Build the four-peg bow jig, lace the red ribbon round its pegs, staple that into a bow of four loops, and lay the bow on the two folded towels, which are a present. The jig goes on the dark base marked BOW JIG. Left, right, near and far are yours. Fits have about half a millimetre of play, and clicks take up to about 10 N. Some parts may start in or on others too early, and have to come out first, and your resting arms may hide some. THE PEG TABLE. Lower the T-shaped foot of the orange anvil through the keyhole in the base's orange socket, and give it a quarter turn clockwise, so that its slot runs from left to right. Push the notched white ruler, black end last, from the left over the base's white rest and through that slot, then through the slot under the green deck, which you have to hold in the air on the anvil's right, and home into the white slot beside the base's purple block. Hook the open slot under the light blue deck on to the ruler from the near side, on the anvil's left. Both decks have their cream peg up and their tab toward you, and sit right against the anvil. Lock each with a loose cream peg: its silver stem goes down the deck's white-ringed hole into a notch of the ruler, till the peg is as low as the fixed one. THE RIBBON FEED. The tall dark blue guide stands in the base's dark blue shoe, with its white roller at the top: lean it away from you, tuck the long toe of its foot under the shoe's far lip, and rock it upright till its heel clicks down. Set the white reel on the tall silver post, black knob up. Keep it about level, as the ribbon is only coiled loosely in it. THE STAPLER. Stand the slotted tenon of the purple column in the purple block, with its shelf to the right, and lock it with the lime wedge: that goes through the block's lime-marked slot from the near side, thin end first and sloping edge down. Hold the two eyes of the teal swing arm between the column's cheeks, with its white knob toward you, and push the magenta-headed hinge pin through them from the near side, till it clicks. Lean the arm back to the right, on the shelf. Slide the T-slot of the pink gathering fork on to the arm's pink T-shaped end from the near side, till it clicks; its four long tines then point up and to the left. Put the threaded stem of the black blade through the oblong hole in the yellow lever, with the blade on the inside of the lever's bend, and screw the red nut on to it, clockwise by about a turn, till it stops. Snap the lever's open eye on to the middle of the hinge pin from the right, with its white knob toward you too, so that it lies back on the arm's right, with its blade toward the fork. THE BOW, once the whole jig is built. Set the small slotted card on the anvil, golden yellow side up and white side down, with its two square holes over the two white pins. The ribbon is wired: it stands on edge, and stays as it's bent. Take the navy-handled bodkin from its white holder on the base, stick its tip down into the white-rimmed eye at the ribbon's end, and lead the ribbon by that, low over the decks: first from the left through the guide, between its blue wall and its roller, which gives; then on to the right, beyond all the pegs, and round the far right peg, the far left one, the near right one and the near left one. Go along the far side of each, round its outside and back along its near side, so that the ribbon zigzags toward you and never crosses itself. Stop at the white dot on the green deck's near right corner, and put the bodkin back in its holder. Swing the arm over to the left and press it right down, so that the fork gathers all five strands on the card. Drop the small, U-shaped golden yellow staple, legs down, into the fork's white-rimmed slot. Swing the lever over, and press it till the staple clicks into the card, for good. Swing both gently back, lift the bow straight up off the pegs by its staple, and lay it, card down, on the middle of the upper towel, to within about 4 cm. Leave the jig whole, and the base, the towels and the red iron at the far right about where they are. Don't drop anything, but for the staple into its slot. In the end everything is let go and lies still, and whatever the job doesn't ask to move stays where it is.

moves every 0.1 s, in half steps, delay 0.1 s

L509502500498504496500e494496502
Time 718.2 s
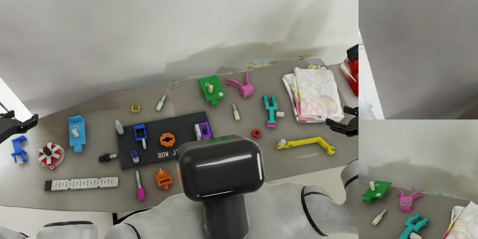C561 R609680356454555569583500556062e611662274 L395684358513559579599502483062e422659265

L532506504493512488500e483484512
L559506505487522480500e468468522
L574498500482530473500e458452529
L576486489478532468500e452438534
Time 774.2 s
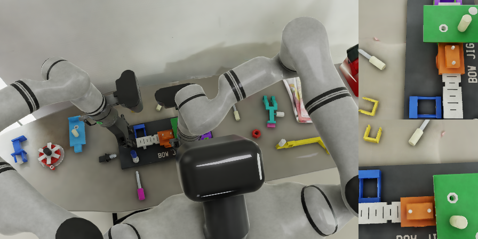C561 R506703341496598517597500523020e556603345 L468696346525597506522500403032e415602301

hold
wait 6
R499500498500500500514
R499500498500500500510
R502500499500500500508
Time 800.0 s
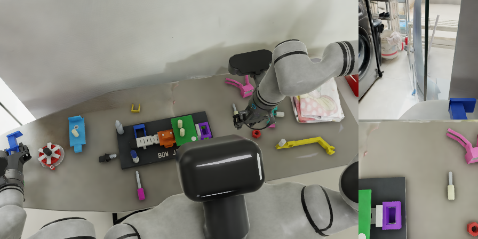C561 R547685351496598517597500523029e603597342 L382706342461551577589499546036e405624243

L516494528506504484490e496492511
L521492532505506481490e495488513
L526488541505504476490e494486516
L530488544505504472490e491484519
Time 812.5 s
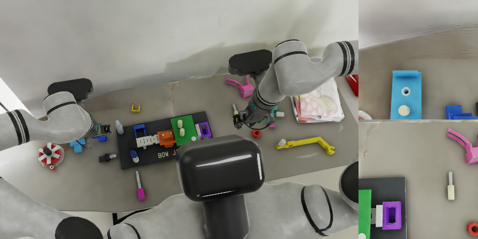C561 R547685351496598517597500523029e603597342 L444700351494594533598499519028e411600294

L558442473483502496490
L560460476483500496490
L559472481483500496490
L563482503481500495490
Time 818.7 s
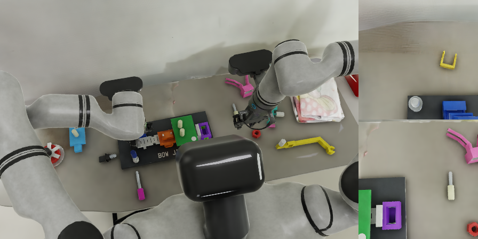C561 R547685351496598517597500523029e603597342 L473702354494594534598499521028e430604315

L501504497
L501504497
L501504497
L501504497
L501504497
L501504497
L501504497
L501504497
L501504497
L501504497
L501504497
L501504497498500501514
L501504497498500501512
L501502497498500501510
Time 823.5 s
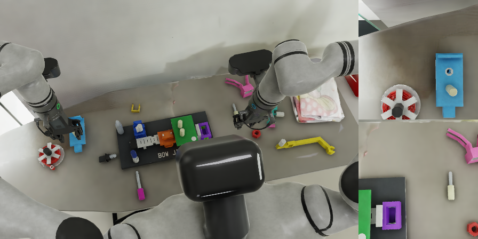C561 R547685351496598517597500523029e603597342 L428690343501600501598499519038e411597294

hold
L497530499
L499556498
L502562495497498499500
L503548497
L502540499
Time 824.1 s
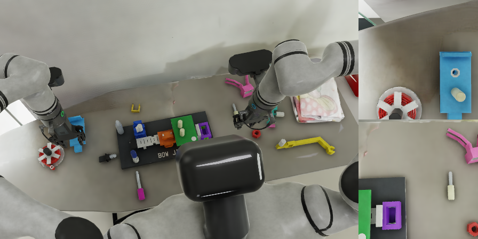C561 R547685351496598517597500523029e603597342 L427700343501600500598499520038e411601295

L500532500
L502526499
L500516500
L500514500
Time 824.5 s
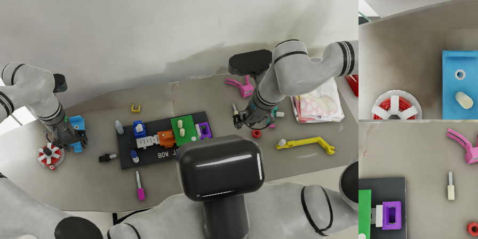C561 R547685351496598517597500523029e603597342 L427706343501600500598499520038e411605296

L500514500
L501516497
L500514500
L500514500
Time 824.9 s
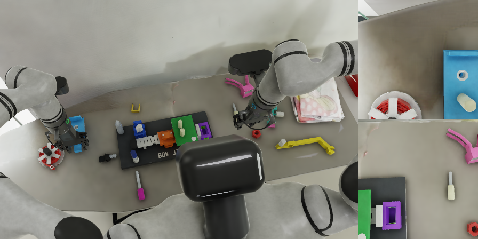C561 R547685351496598517597500523029e603597342 L428708343501600500598499520038e411607296

L500514500
L499508498
hold
L500500500500500500461
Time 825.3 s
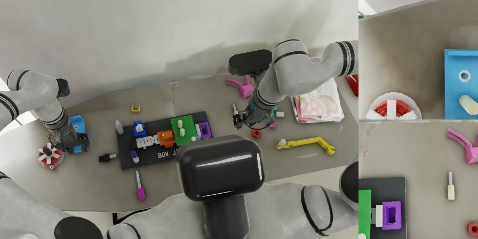C561 R547685351496598517597500523029e603597342 L428711343501600500598499520038e411608297

L500500500500500500461
L500500500501500502474
L500500500500500500481
L500500500500500500481
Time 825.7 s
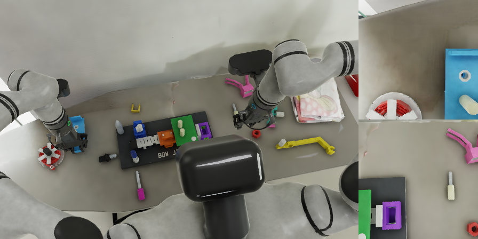C561 R547685351496598517597500523029e603597342 L427711343501600500598499520020e411608297

L500500500498500501481
hold
hold
hold
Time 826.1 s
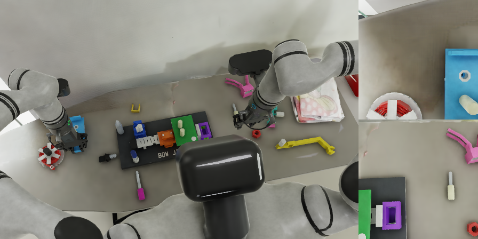C561 R547685351496598517597500523029e603597342 L427711343500600500598500520020e411608297

hold
L502474499
L504446498
L517420499
L532410493
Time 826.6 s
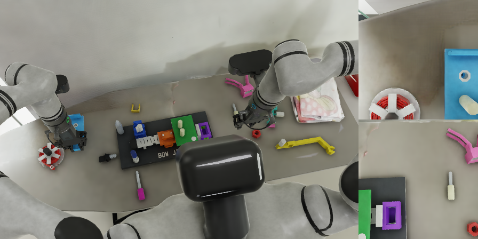C561 R547685351496598517597500523029e603597342 L429704342501600499598500520020e412604297

L557418486
L571428482
L572448480
L563464484
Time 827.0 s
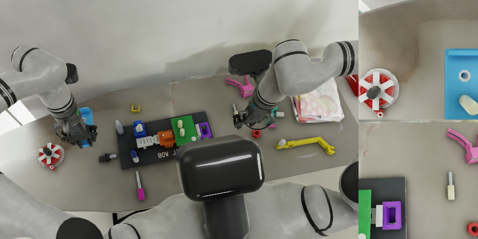C561 R547685351496598517597500523029e603597342 L441689338501600499598500520020e413595296

L558472483
L563478484502500499490
L568486481
L568490481
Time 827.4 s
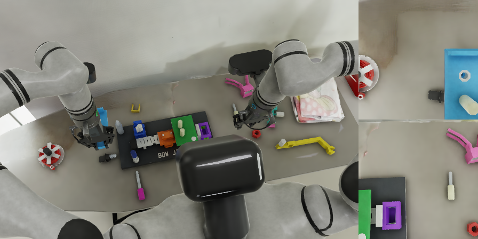C561 R547685351496598517597500523029e603597342 L453684334500600499598500521020e417592299

L571496482
L573502482
L569506483
L566516482500502500490
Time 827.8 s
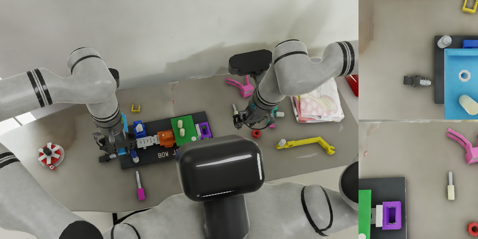C561 R547685351496598517597500523029e603597342 L466684330500600499598500522020e421591304

L566524480
L566526480
L555534485
L545540487
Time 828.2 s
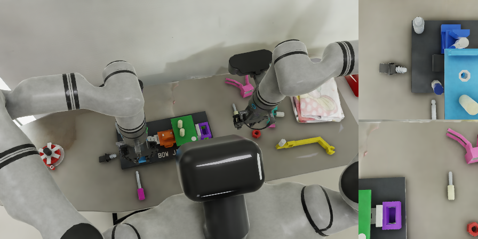C561 R547685351496598517597500523029e603597342 L480689326500600499598500522020e430594313

L535538489
L529530492
L520520496
L513518499
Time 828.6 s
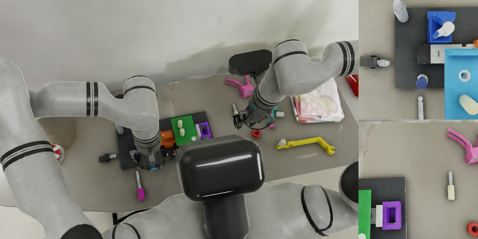C561 R547685351496598517597500523029e603597342 L486696324500600499598500521020e436598317

L508518503
L508516503
L505514502
L505514502
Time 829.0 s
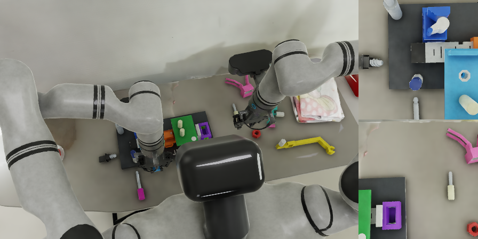C561 R547685351496598517597500523029e603597342 L487700324500600499598500520020e437601319

L503514503
L505514502
L503512503
L503506501
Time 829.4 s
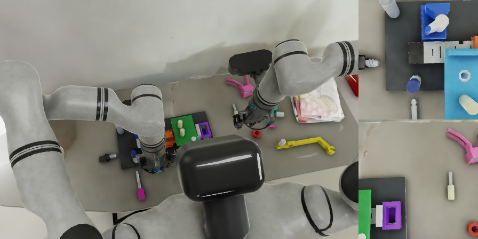C561 R547685351496598517597500523029e603597342 L488702324500600499598500520020e438602319

hold
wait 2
L503500503500496500490
L505500502
L503500507
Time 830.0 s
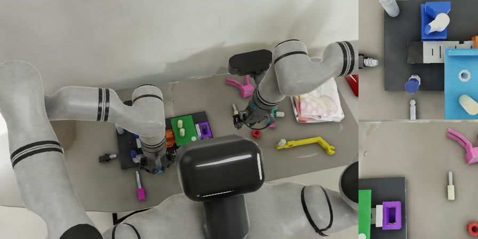C561 R547685351496598517597500523029e603597342 L488703324500600499598500522020e439603320

L499500513
L496500521
L493500525
L493500525
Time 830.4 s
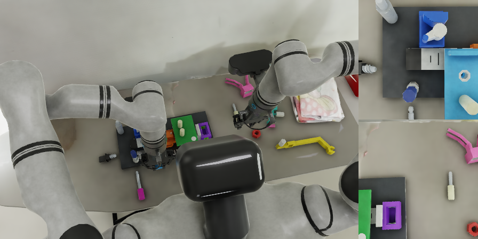C561 R547685351496598517597500523029e603597342 L488703327500600499598500522020e439603320

L494500527
L495498518
L498498510
L498498512
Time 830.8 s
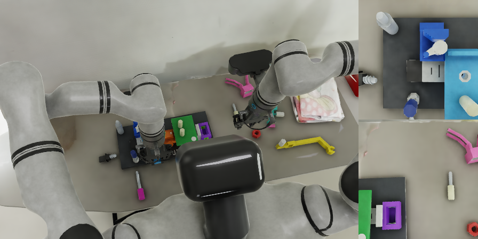C561 R547685351496598517597500523029e603597342 L487703331500600499598500522020e439604320

L498498512
L497500514
L497500514
L500498509
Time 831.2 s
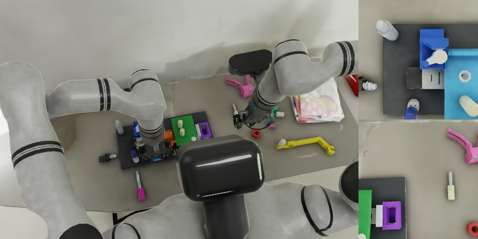C561 R547685351496598517597500523029e603597342 L487703334500600499598500522020e439604320

hold
hold
hold
L502498506
L502500510
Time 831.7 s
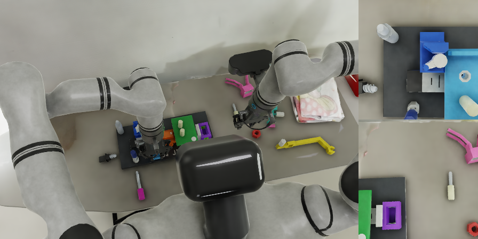C561 R547685351496598517597500523029e603597342 L487703334500600499597500522020e439604320

L501500508
hold
hold
hold
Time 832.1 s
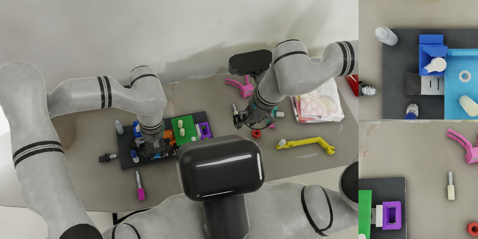C561 R547685351496598517597500523029e603597342 L487703335500600499597500522020e439604320

L501500502503500501514
L501500502503500501510
L501500502500500500508
hold
hold
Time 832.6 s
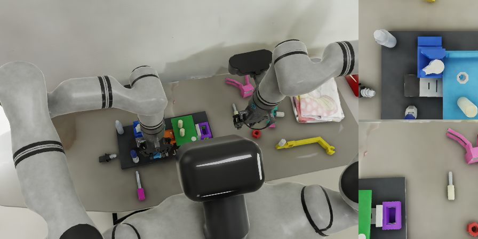C561 R547685351496598517597500523029e603597342 L487703336500600500598500522029e439604320

hold
L499478498
L500458500
L493446503
L480448500
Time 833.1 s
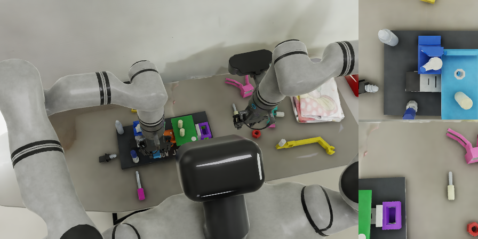C561 R547685351496598517597500523029e603597342 L487698335500600499597500522029e438601319

L455462498
L437474495
L430482493
L432482495
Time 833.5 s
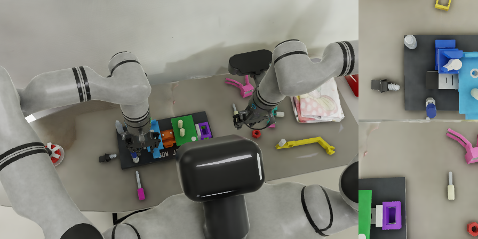C561 R547685351496598517597500523029e603597342 L478691334500600499598500521029e431597314

L431484493
L435484491
L459490496
L468492496
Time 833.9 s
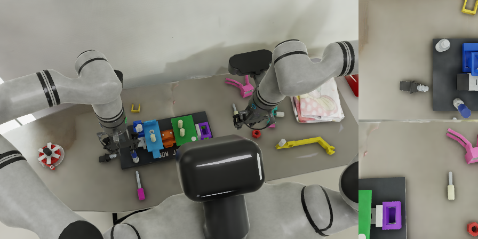C561 R547685351496598517597500523029e603597342 L466688332500600499598500522029e422594307

L470492496
L468492496
L473492499
L480494498
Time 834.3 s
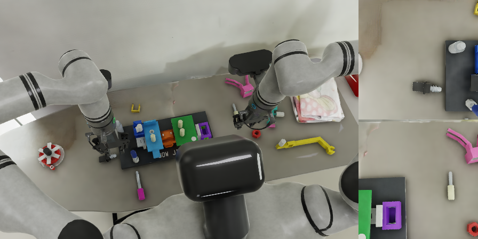C561 R547685351496598517597500523029e603597342 L460687332500600500598500522029e419593302

L482494499
L484496498
L484496498
L486496497
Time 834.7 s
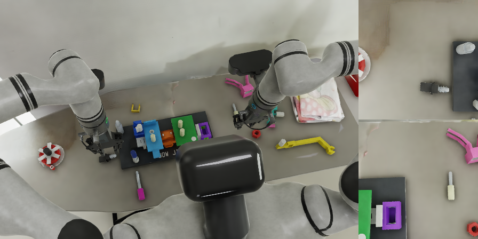C561 R547685351496598517597500523029e603597342 L456686331500600500598500522029e417592300

L488496498
L493496499
hold
hold
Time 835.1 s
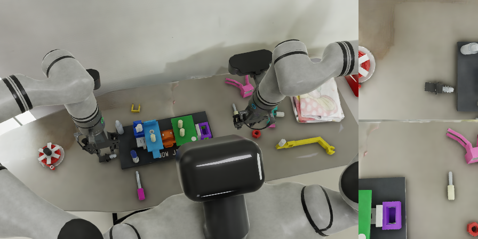C561 R547685351496598517597500523029e603597342 L455685331500600500597500522029e416592298

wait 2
R501502508504500500500e500504500
R508510529512504502500e508516499
R514516548517506504500e518528497
R517516560521508504500e524534494
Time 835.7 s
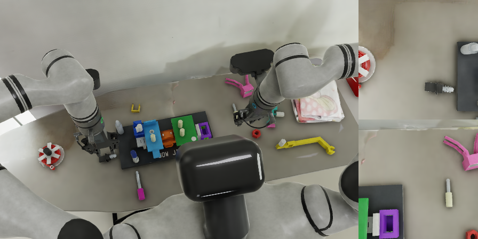C561 R548686354495598521598500522029e603598342 L455685331500600500597500522029e416592298

R515514555519508505500e521534493
R511508535512504503500e515524495
R506504513e506510498
hold
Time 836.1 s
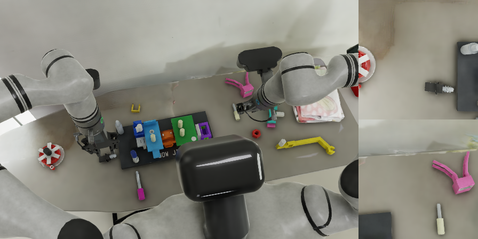C561 R551689365494594534598500518029e608604340 L455685331500600500597500522029e416592298

hold
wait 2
R499512503
R499524507
R499530507
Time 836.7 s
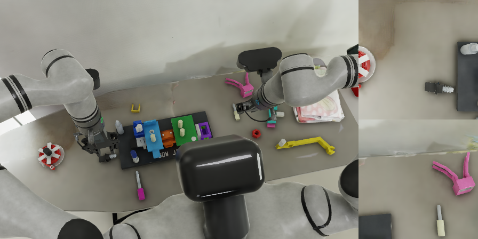C561 R550689365494594534598500518029e608605340 L455685331500600500597500522029e416592298

R497528508
R497528508
R498528510
R497528508
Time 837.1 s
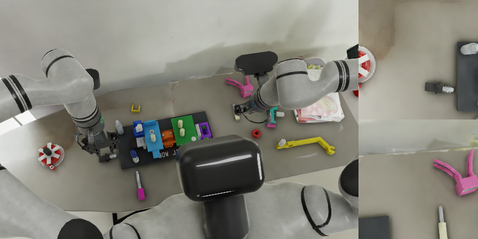C561 R550696367494594534598500517029e607609341 L455685331500600500597500522029e416592298

R498518505
R498518505
R499524507
R499528507
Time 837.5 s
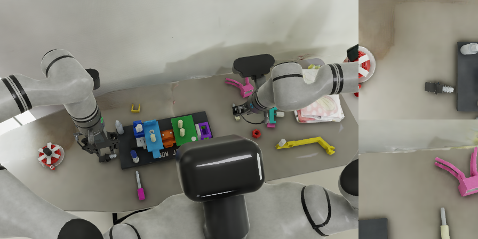C561 R550700369494594534598500517029e607612341 L455685331500600500597500522029e416592298

R499526507
R499524507
R498522505
R498520505
